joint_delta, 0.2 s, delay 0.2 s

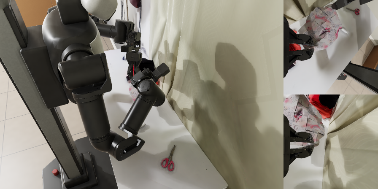R joints -6 -19 23 -127 -96 65 -82, 364 -58 126, 49 17 -85, 16 -98 -10, 9. L joints -18 57 -35 -121 -13 0 -85, 287 151 126, -22 -38 -90, -72 69 -11, 9. Camera -14 -755 931, 26 67 -70, 93 -37 0

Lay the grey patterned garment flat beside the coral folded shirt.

R532472540478557454544491 L545531501486490486541491
